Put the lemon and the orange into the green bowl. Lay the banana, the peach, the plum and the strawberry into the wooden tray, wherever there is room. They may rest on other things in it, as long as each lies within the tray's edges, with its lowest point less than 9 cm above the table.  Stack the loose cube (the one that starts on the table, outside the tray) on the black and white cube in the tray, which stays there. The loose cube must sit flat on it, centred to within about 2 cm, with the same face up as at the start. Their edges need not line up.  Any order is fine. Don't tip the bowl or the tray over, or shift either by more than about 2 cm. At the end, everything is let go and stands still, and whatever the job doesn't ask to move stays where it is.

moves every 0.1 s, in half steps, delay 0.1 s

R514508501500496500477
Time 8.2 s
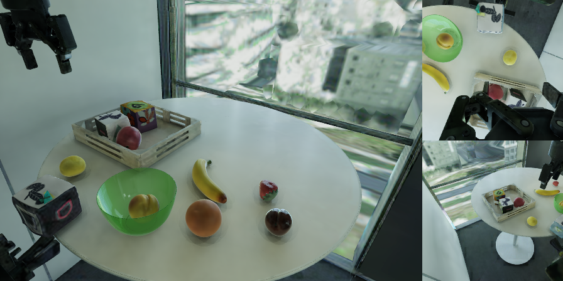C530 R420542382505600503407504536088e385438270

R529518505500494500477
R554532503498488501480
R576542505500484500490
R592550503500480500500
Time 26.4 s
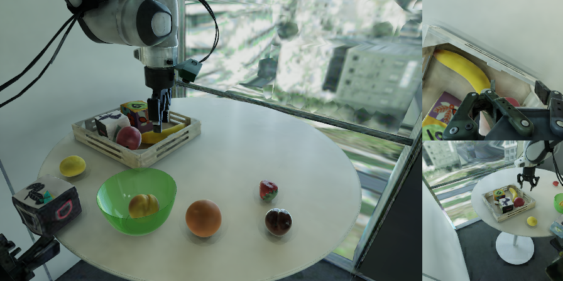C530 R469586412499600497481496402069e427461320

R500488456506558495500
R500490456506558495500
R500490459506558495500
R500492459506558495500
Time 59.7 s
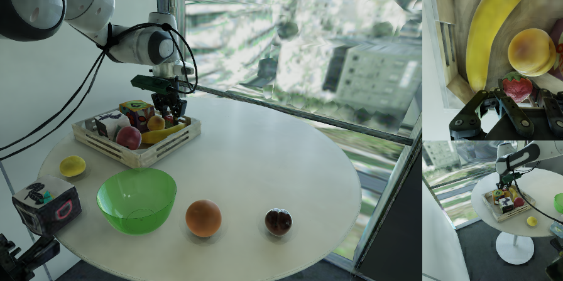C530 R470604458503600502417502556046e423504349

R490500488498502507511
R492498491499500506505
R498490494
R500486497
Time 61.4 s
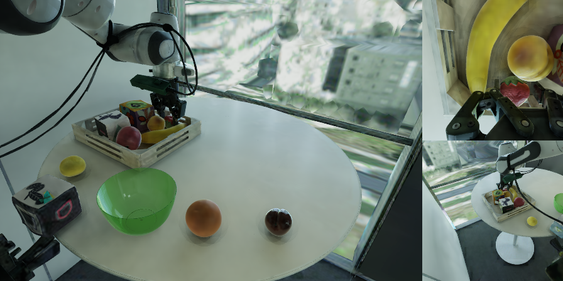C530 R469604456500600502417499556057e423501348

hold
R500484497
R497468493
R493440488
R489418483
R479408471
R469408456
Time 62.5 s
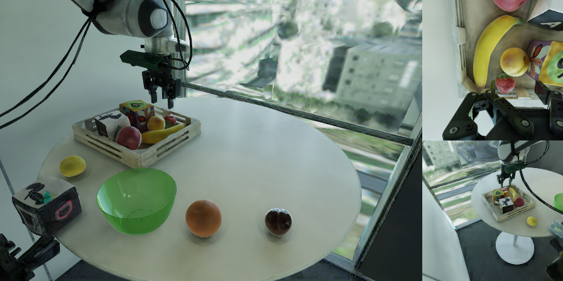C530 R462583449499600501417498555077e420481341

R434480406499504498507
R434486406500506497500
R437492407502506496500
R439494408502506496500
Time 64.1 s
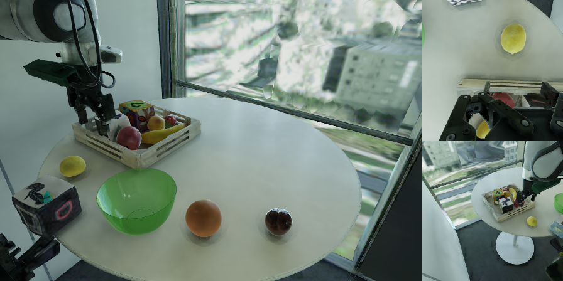C530 R425584398498600497416500554085e403446309

R463496458506506495500
R470500470507506497500
R476502480506506498500
R479504486506506498500
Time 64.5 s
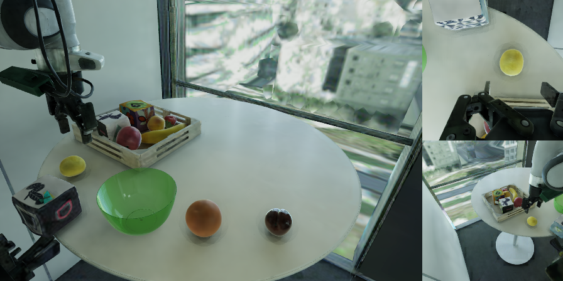C530 R419585389499600497416500554085e400443303

R481504492506506498500
R483502501506506498500
R488502507506506498500
R493504513506506498500
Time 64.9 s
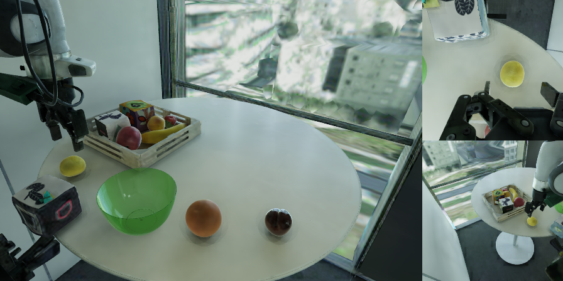C530 R416588385499600497416501554085e399443302

R495506517506506498500
R497508518506506498500
R497510518506506498500
R498506523506506498500
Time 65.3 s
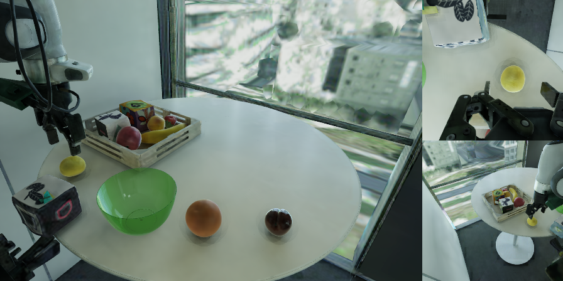C530 R416589383499600497416500555085e399443301

R500502526506506498500
R500500528506506498500
R501498530506506498500
R501498530506506498500
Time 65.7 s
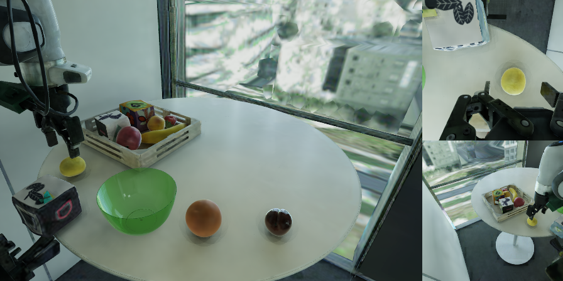C530 R415590382499600498416500555085e399443301

R501498530506506498500
R502498524
R504500520
R505502516
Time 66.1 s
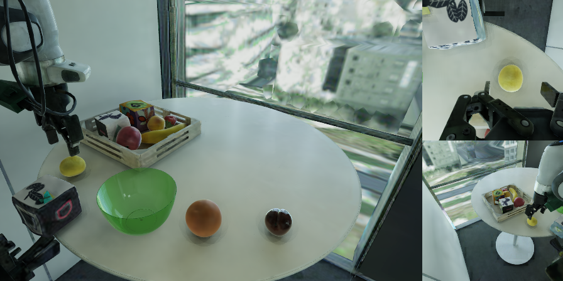C530 R415589385499600500418499557085e399443302

R506504511
R507506505
R506504501
R503502500
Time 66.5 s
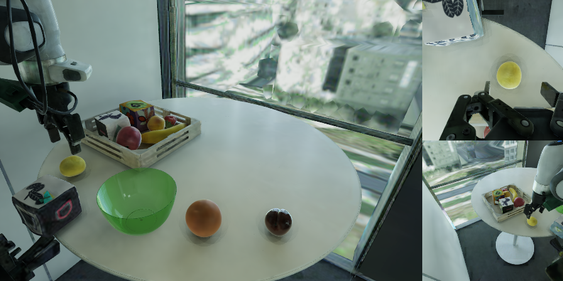C530 R415590386499600500418499557085e399443303

hold
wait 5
R501514502
R502528506
R502552506
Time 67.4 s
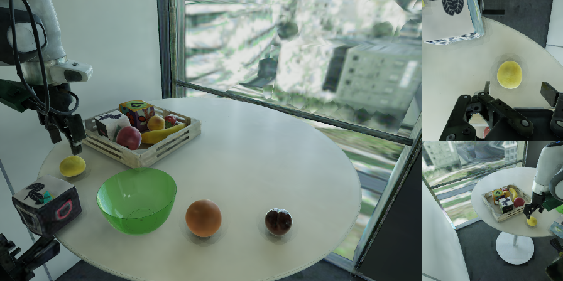C530 R415590386500600500418500557085e399444305

R502566506
R502562506
R502558506
R501548507
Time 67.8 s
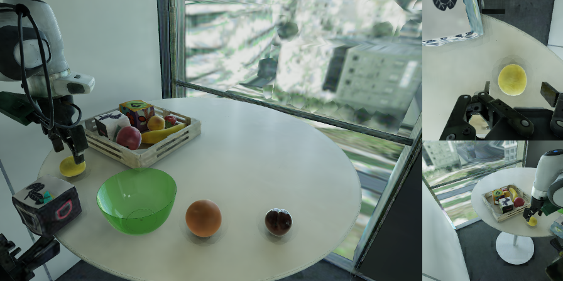C530 R416598386500600500418500557085e401446310

R501540507
R501528507
R499524506
R501522504
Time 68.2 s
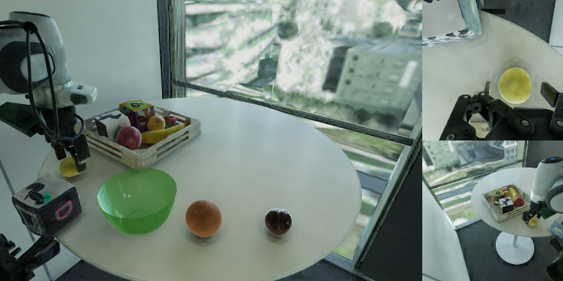C530 R416603386500600500418500557085e402449314

R500522503
R501522502
R500514500
R500504497
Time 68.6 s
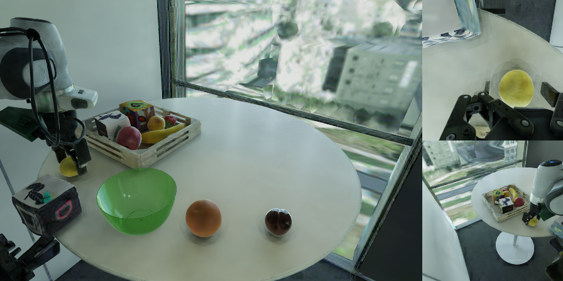C530 R415605386500600500418500557085e403450316

hold
hold
R500498500500500500460
R500498500500500500460
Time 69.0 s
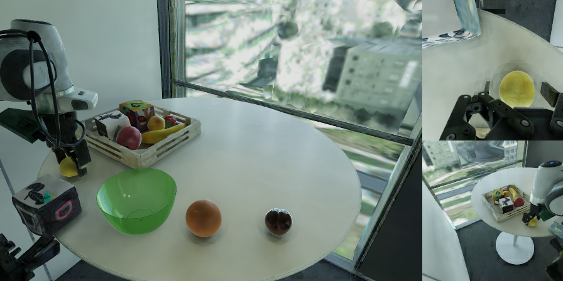C530 R415606386500600500418500557082e403450316

R500498500500500500460
R500498500500500500460
R500498500500500500460
R500498500500500500460
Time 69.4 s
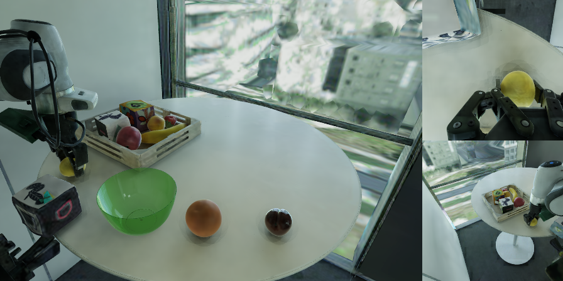C530 R415606386500600500418500557053e403450316

R500498500500500500460
R500498500500500500460
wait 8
R502484493
R503470487
R518452475
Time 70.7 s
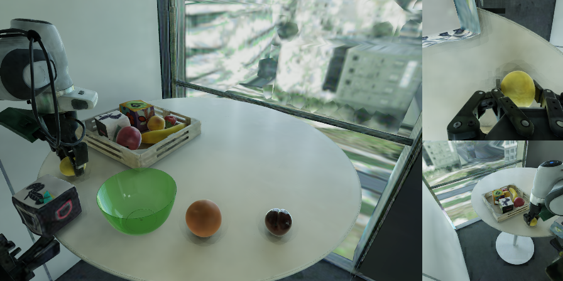C530 R416605387500600501418500557053e403449315

R534438462
R550434447
R561432438
R564438433
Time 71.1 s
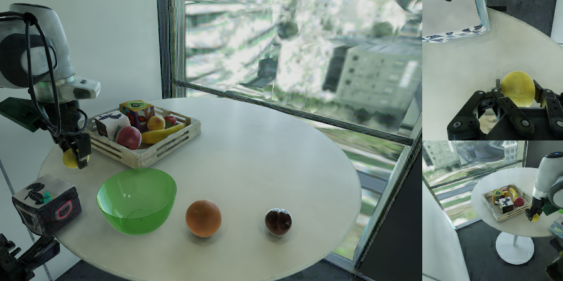C530 R421598385501600501418500558053e402446309

R563442431
R560448431498496504490
R558450432498496504490
R558454432497496505490
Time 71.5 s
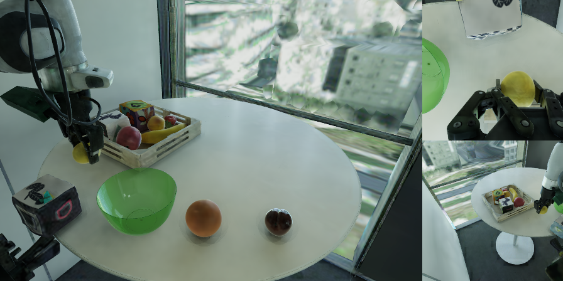C530 R433589377502600501418501558053e401442298

R558454432497496505490
R558456435498496504490
R558458435
R558462435498496504490
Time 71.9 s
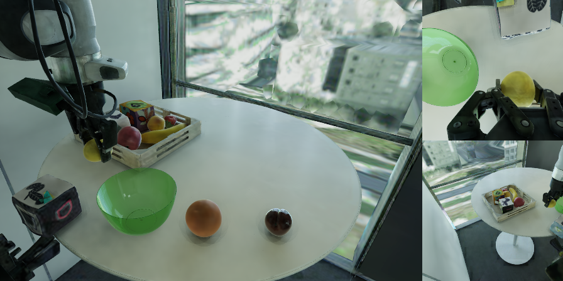C530 R443582370502600500418501558053e401440290

R561466435498496504490
R565472434498496504490
R568480435498496504490
R569494436498496504490
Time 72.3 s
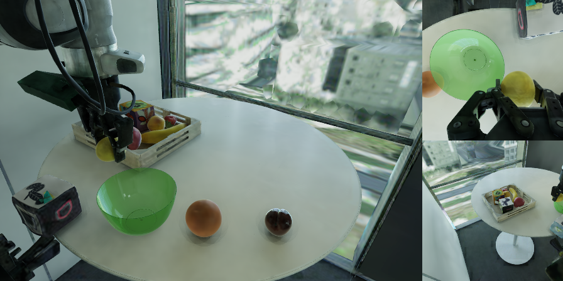C530 R453577362501600501419501558053e401439285

R571506438498494504490
R566528444498494504490
R562546452497494503490
R549572465497496503490
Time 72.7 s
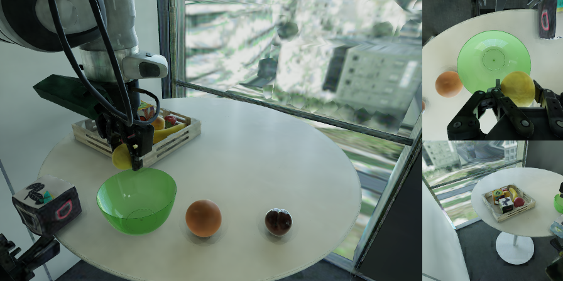C530 R463578354501600500419500558053e403439285

R541592477
R530602486
R522600492
R517584496
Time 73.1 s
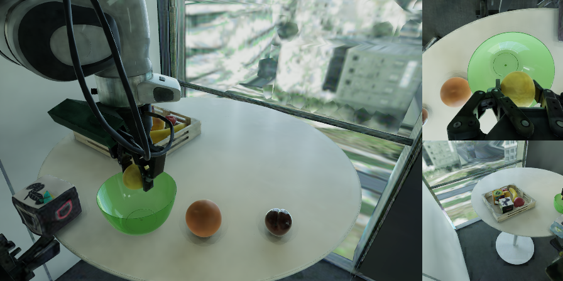C530 R467589351500600499419501558053e408441291

R516570500
R515556503
R512548506
R511540507
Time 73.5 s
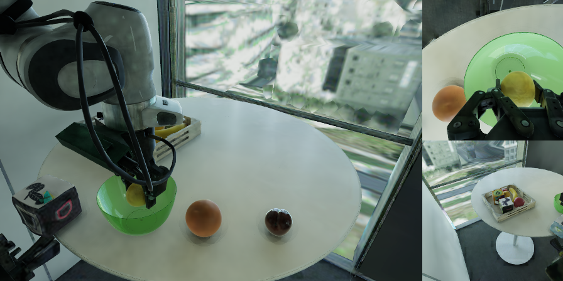C530 R468597350500600499419501558053e412444298

R509536505
R509534505
R508534504
R508532504
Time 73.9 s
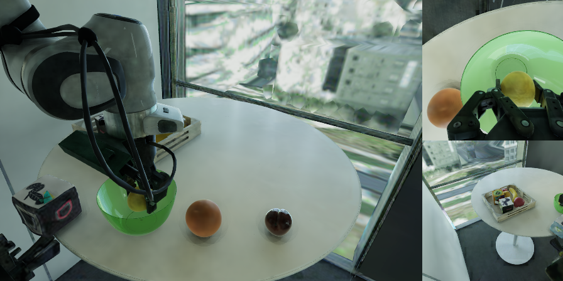C530 R468600350500600499419501558053e414445300

R506524501
R504518499
R504512499
R506512501
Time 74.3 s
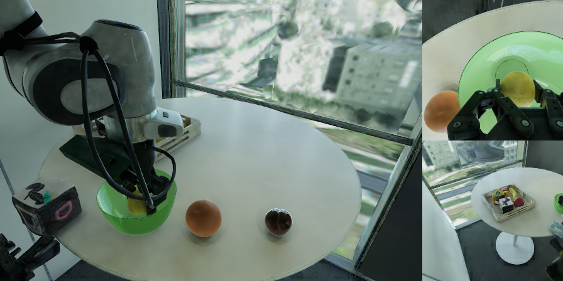C530 R468601350500600498419501558053e415446301

R506512501504496502514
R506512501504496502509
R506512501501496502509
R504512499
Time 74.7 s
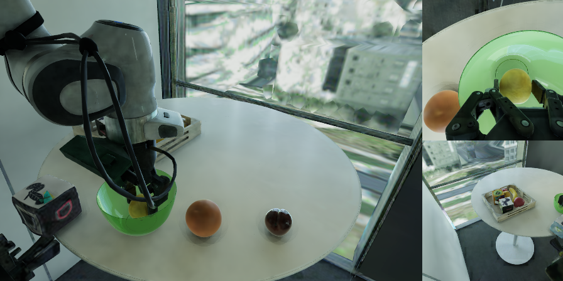C530 R468601350500600499418500557062e415446302

R503510500
R503506503
R503504503
hold
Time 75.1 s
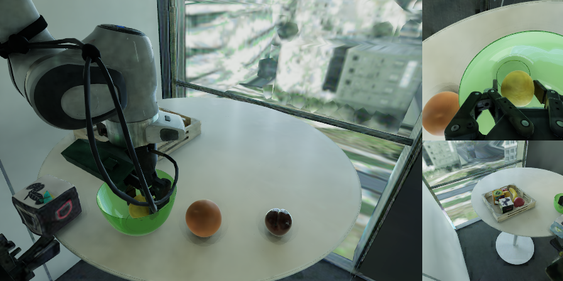C530 R468602350500600499417500556062e416446302

hold
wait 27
R495482497
R492466493
R494442492500502500500
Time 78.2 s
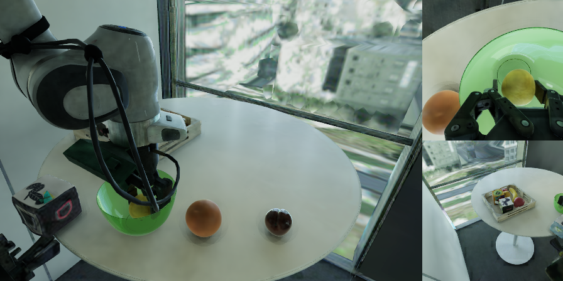C530 R469602350500600499417500557062e416446302

R497422493500504500500
R508412491500512500500
R518408491500520500500
R537420488500532500526
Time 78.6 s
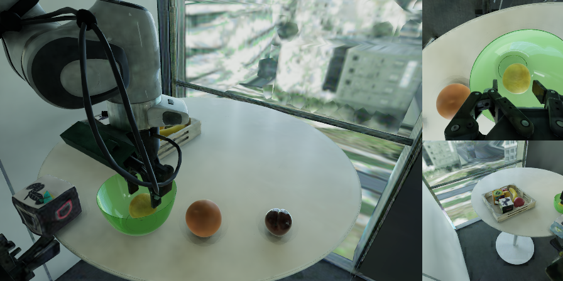C530 R470591349499600500420499560062e411443294

R552434488497540500526
R567456487497546500523
R577472487496548501514
R583490484496550501506
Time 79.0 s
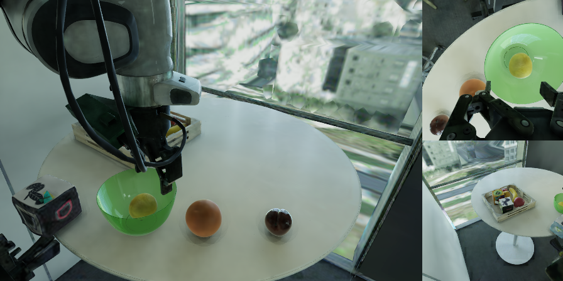C530 R477582347500600502435498576088e408441288

R585500485496552501500
R585512488494552502500
R581518491494550502500
R563520498494538502500
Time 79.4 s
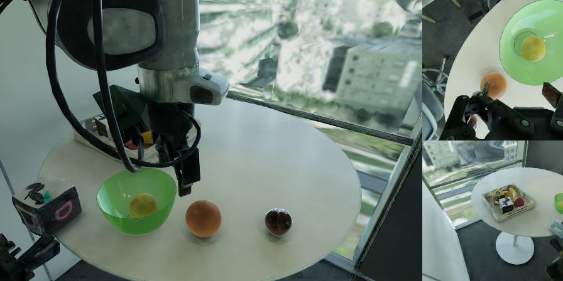C530 R487580344500600502453498588088e410441289

R555522502494532502500
R548524502495528504500
R545522502497526503500
R542520502497522503500
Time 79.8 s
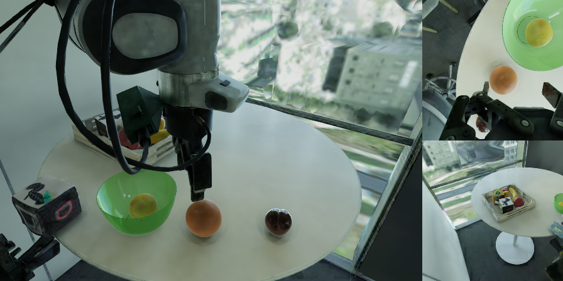C530 R494581343501600501469499595088e414443292

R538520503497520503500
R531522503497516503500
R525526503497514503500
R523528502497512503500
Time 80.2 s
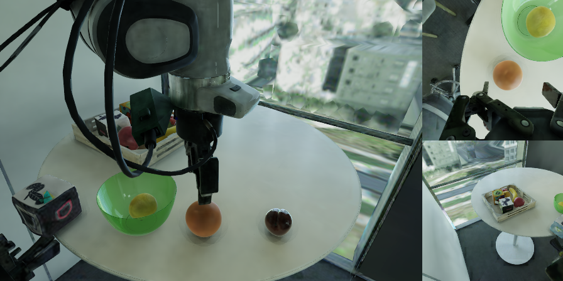C530 R497582343501600501476499597088e416444294

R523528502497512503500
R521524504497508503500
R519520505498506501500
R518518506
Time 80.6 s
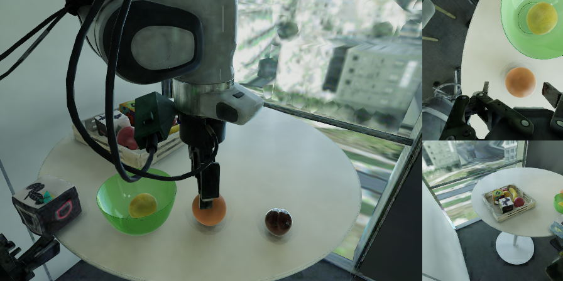C530 R498584342500600501480499598088e418445295

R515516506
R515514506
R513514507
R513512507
